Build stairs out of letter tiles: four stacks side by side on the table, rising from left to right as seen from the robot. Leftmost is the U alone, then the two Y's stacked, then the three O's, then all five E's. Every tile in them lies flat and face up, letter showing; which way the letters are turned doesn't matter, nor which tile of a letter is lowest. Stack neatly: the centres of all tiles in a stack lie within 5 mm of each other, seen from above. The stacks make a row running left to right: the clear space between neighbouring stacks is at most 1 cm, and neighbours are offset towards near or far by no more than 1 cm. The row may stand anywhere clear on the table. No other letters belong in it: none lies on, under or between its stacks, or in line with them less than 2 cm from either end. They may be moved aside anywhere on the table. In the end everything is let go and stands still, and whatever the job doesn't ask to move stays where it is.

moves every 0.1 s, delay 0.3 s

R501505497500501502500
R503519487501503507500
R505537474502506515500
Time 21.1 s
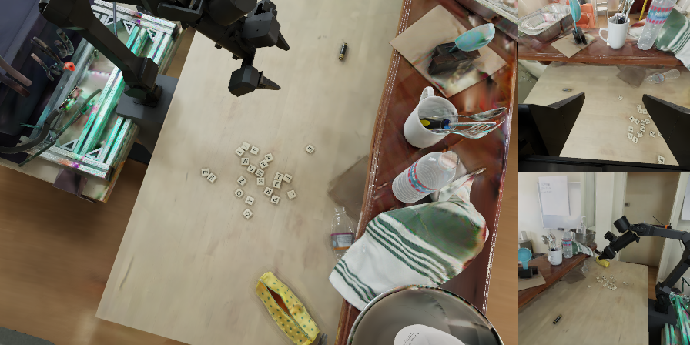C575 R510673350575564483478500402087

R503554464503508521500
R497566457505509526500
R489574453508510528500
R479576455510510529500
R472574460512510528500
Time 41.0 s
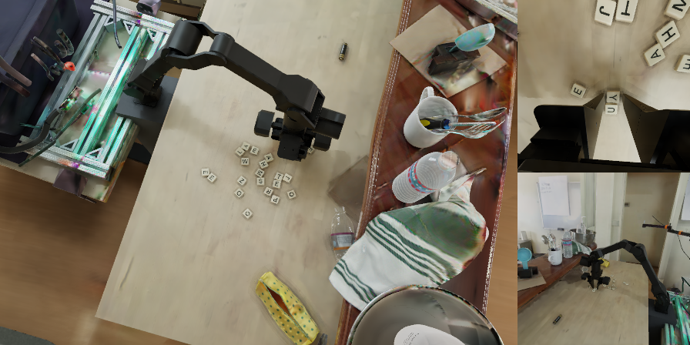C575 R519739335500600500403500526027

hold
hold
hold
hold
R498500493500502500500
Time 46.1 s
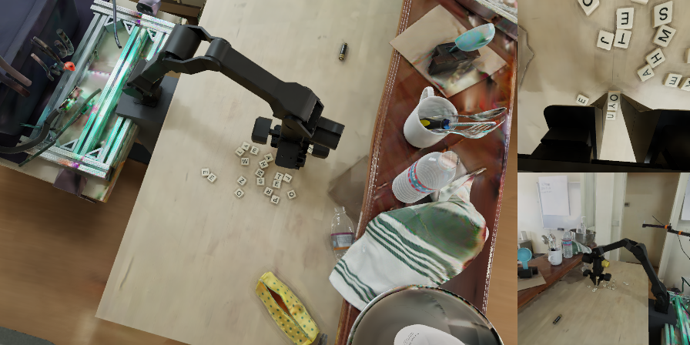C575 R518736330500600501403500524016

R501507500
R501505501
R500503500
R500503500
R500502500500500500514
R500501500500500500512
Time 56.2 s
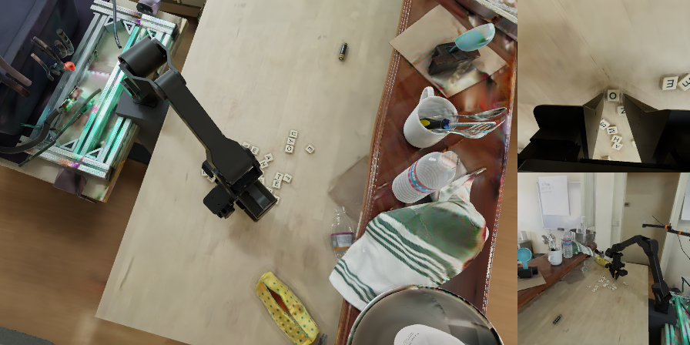C575 R485739300500600501430500571028

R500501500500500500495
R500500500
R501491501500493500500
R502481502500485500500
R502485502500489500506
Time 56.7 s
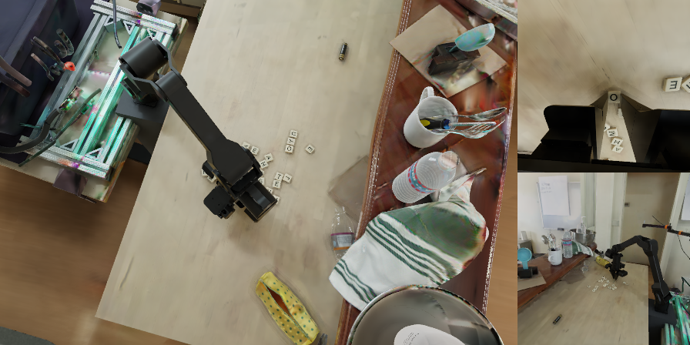C575 R485739300500600501430500571016

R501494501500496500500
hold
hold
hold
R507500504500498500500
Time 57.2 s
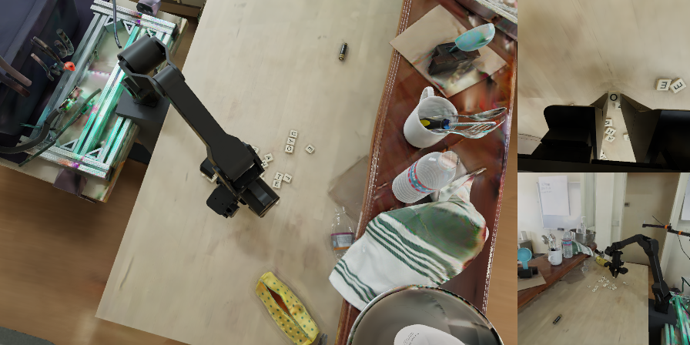C575 R486735301500600501421500562016

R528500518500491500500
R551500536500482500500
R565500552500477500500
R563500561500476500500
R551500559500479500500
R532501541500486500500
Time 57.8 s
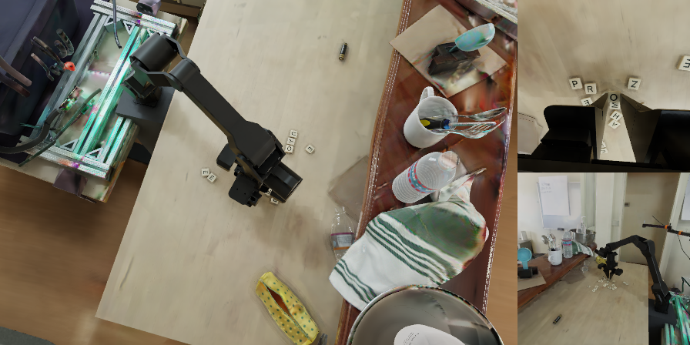C575 R503735313500600501410500543016

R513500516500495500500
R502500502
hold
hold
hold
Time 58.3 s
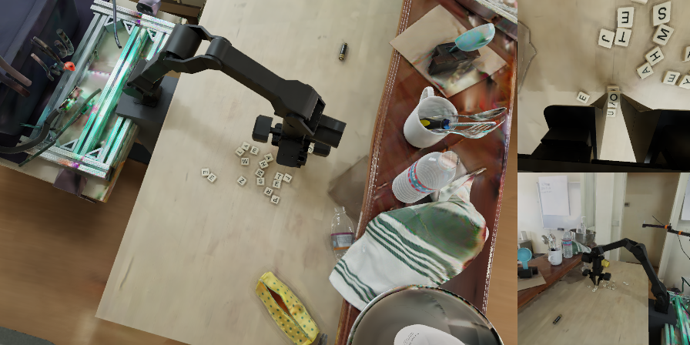C575 R518735330500600501403499524016

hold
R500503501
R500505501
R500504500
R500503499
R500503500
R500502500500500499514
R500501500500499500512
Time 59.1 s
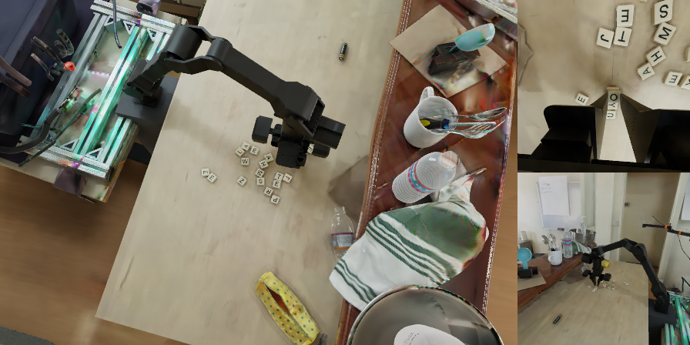C575 R518737330499600501403499524016

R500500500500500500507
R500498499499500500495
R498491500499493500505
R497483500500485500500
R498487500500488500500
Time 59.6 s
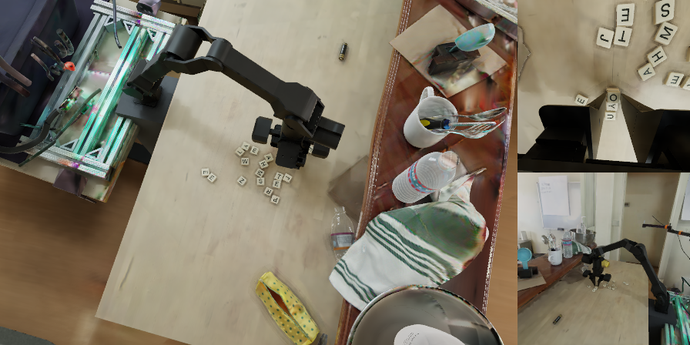C575 R518737330500600501403500524027

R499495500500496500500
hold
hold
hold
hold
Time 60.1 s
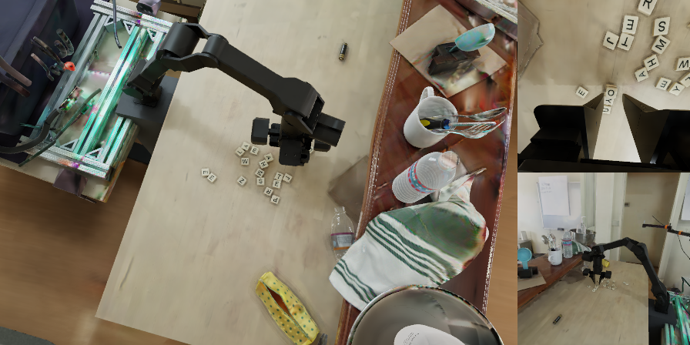C575 R517733330500600500401500512027

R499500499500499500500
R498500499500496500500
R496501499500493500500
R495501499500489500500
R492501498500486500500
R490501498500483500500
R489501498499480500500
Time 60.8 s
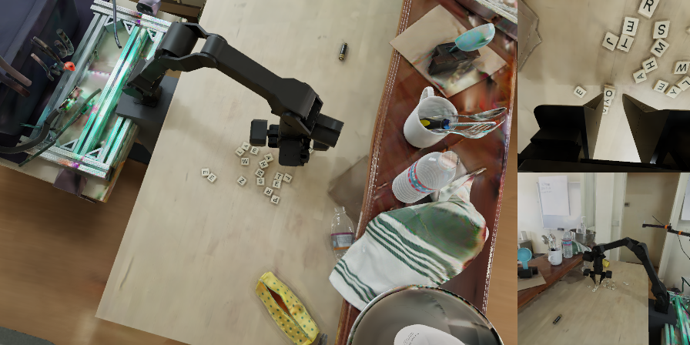C575 R516733330499600501400499503027

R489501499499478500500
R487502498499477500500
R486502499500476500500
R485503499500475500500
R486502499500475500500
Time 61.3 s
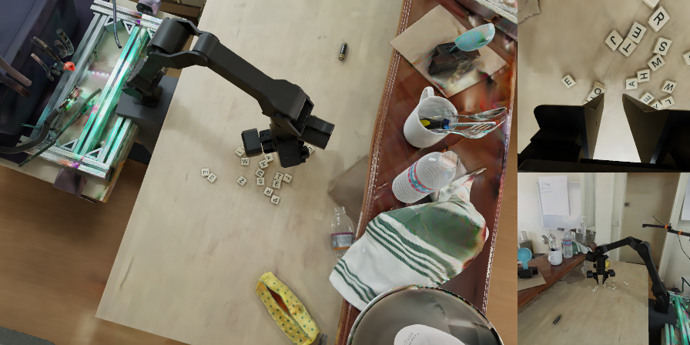C575 R510734330499600500405499469027

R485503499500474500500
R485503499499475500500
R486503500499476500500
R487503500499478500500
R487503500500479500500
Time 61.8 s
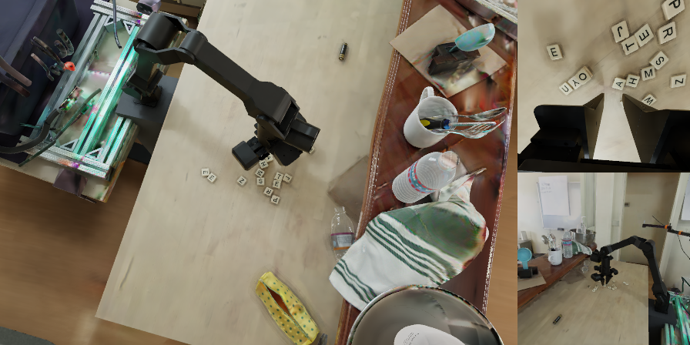C575 R502735329499600500427500431027

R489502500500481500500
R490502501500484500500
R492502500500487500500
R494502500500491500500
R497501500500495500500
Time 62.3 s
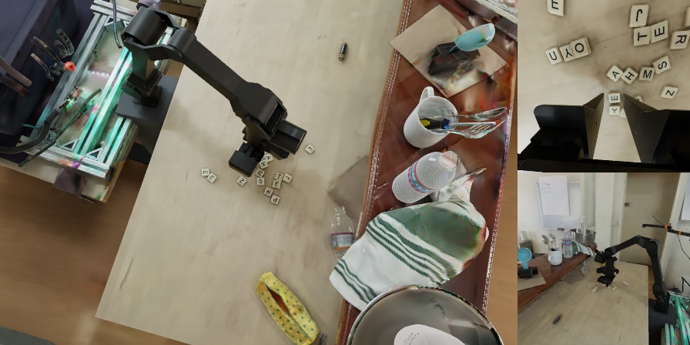C575 R496736330500600500455500411027

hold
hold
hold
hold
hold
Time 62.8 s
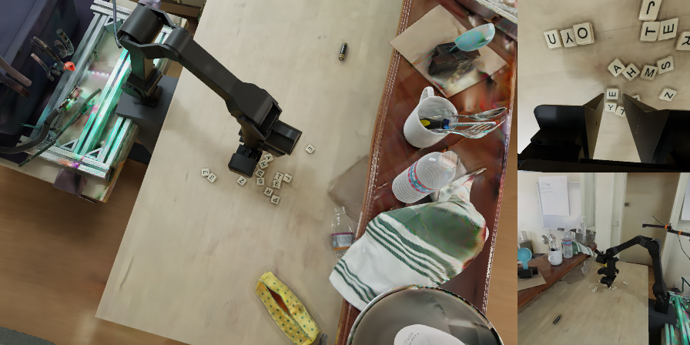C575 R494737330500600500462500407027

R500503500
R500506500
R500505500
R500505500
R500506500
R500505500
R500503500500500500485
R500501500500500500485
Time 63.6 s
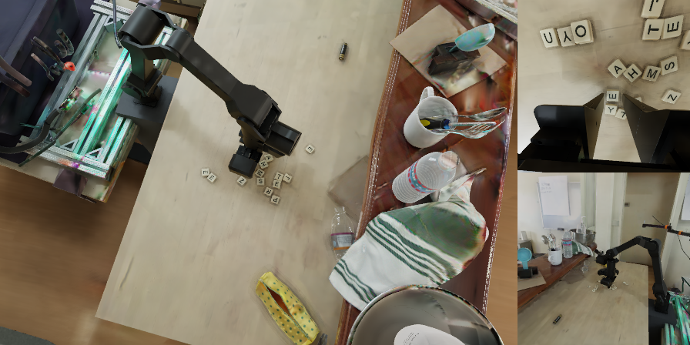C575 R495739330500600500462500407027

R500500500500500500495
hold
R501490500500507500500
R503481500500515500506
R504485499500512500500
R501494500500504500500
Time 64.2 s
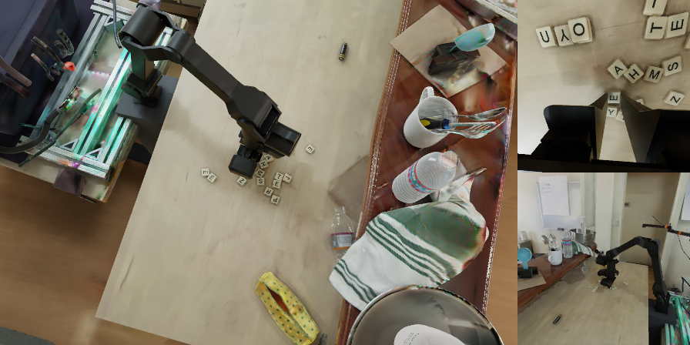C575 R495739329500600500461500408016

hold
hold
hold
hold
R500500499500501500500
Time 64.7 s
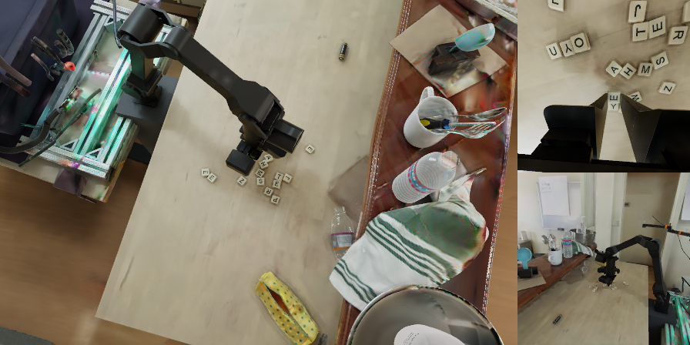C575 R495735330500600500451500413016

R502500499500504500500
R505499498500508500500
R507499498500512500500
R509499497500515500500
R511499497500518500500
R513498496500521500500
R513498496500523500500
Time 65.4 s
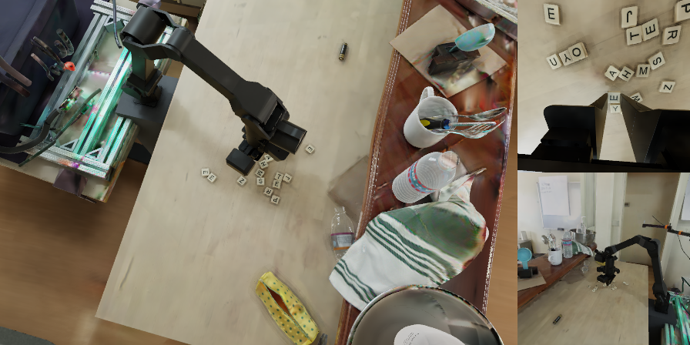C575 R498734329500600500436500423016

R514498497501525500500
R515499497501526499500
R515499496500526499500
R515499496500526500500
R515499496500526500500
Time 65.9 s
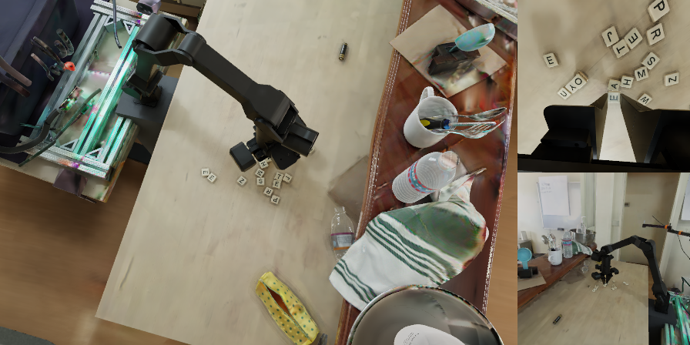C575 R504734327499600500412500452016

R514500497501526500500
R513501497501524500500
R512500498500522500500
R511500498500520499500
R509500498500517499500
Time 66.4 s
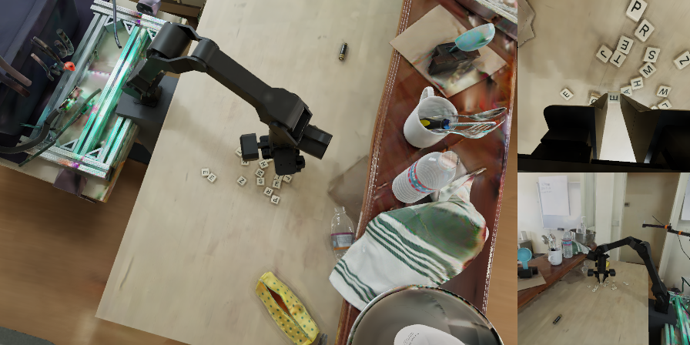C575 R511734325499600501400499494016

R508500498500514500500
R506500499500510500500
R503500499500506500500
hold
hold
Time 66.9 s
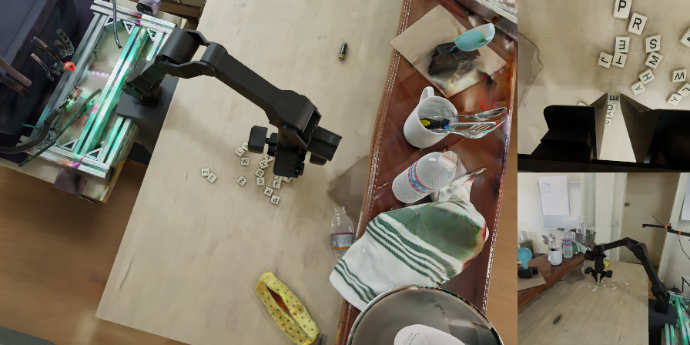C575 R516734324500600501402500522016

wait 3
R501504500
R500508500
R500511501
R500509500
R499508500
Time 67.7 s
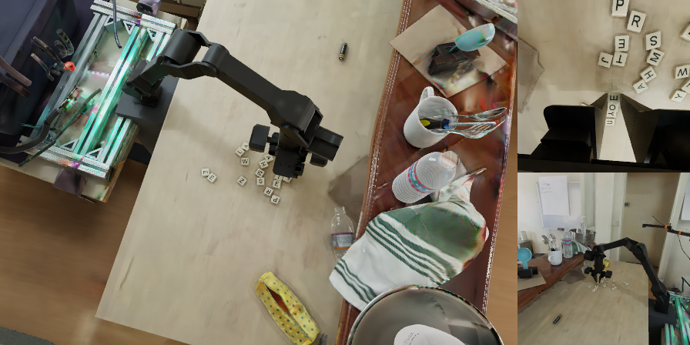C575 R516735324500600500403500524016

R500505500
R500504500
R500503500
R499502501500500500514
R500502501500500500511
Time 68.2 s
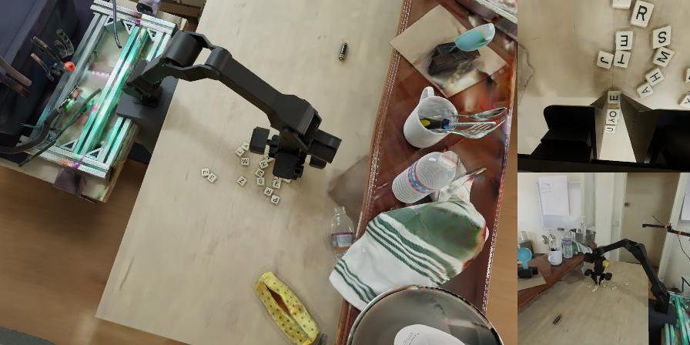C575 R516739324500600500403500524016

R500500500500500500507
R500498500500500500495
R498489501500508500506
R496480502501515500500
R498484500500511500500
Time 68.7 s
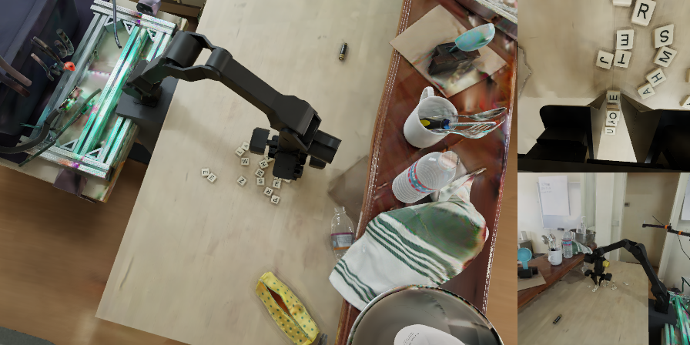C575 R516739324500600500403500524028

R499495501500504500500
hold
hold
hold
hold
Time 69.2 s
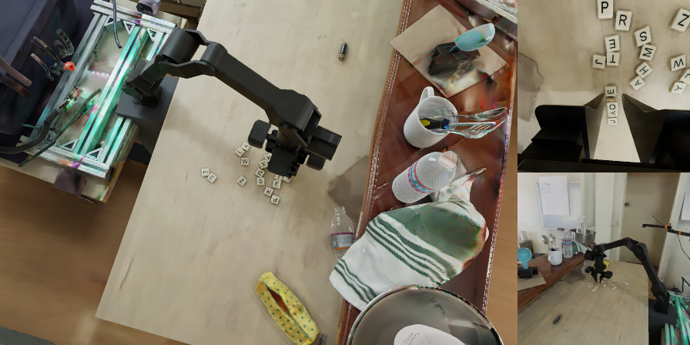C575 R515734324500600500407500536026

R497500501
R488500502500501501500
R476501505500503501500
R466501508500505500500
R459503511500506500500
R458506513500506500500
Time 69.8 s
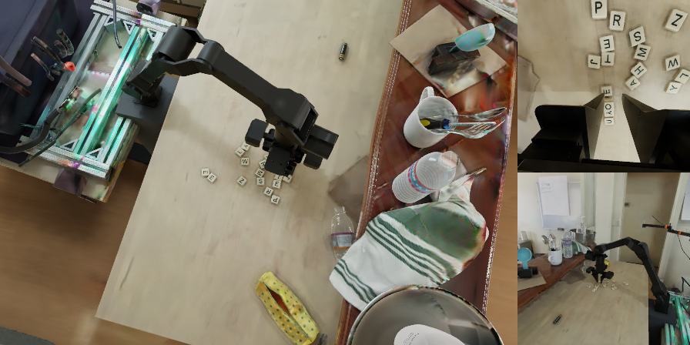C575 R511734325499600501407499538026

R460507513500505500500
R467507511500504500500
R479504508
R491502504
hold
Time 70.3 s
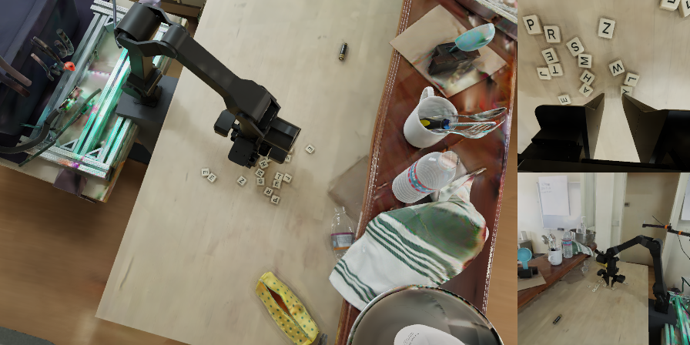C575 R491736331500600501411499546026

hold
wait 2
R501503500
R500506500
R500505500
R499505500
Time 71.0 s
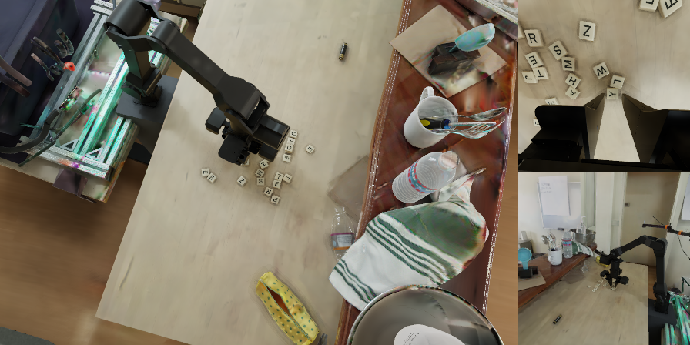C575 R489737332500600500412500547026

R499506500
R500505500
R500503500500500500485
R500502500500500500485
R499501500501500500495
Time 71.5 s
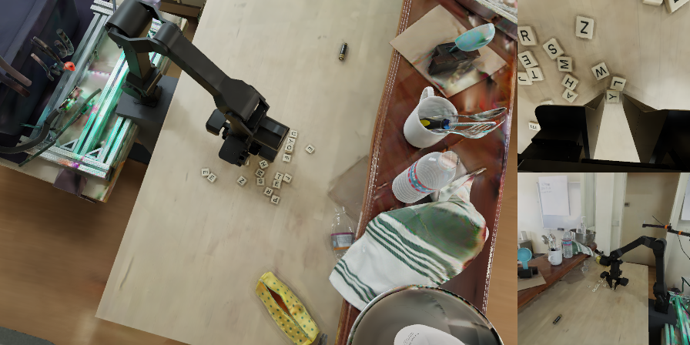C575 R489739332500600500412500547026

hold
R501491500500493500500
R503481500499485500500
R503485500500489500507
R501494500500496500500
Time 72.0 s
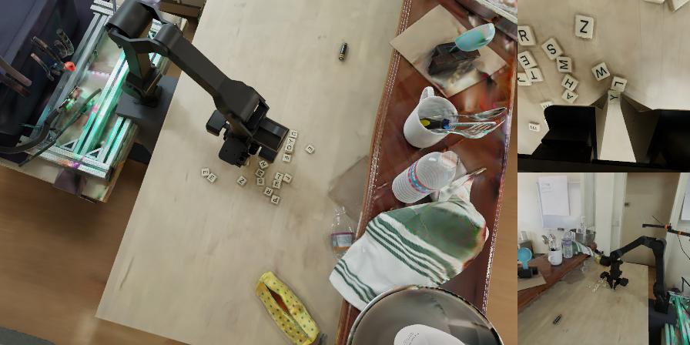C575 R490739332501600501411500545015

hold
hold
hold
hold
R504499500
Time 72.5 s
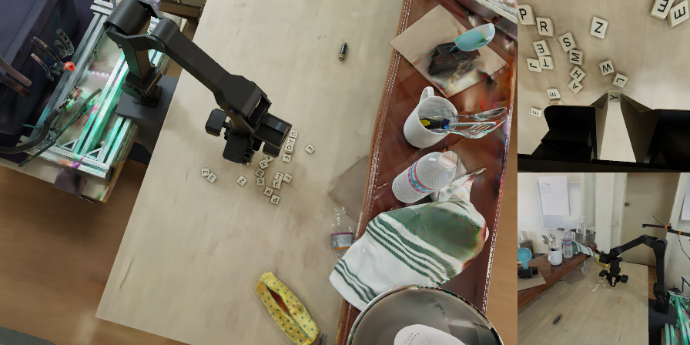C575 R490735332500600501406500535016

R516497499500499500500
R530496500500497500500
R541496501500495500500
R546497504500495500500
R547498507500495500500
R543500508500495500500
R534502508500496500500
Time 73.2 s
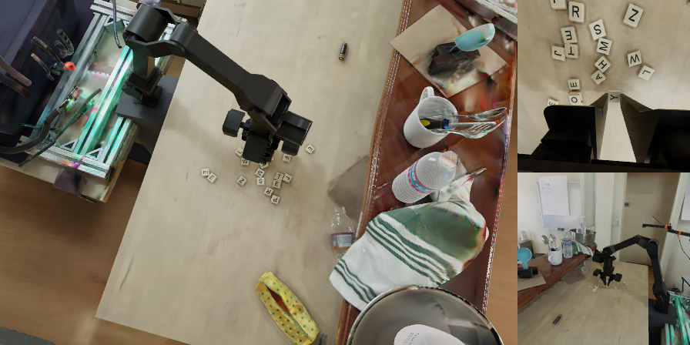C575 R505734333500600500404500529016

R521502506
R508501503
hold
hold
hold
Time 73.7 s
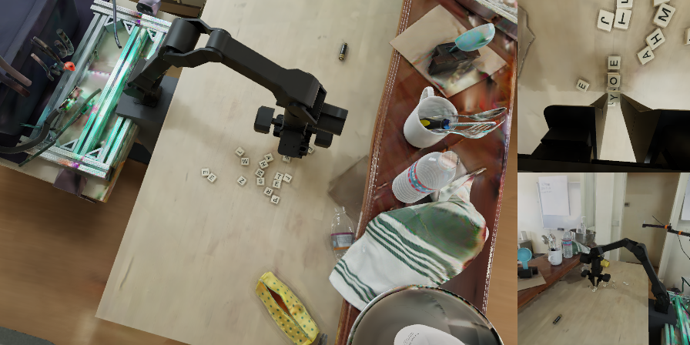C575 R520734336500600501403500524016

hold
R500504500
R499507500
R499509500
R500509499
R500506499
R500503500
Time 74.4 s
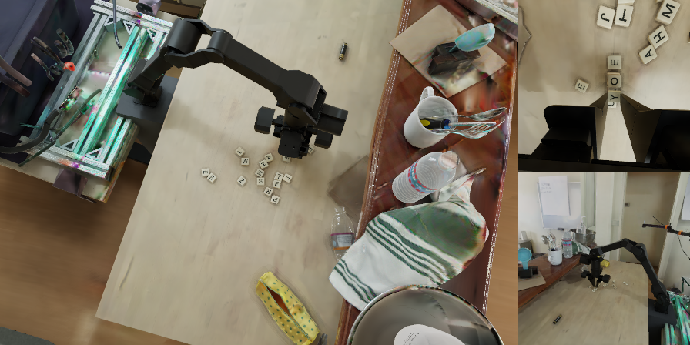C575 R519736336500600501403500524016

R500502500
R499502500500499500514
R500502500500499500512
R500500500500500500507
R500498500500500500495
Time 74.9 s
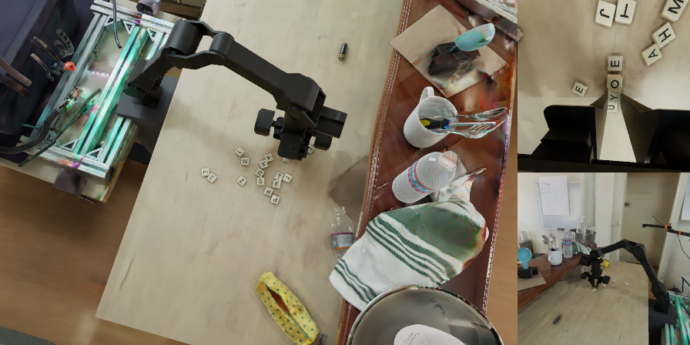C575 R519738336500600501403500525019

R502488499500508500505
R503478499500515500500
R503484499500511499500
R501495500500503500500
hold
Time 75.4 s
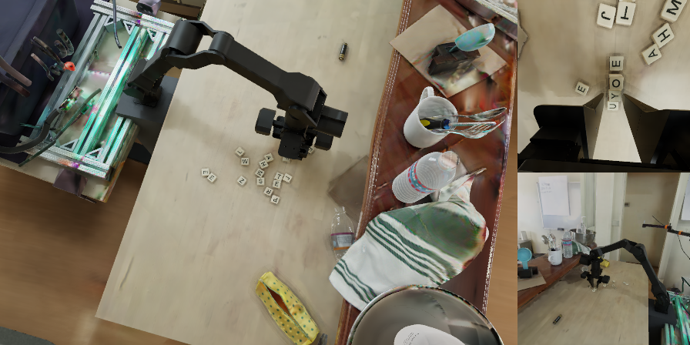C575 R520734335500600500406500534027

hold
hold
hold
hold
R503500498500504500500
